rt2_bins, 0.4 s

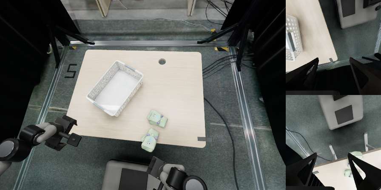R 271 -192 96, -8 2 -100, 33 94 0, 89. L 370 251 156, 0 0 -100, -97 26 0, 89. Base. Camera 344 -158 801, 36 14 -92, 13 -99 -10

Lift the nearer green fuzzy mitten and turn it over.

0 128 128 128 128 128 128 2 128 128 128 128 128 128 2 143 133 128
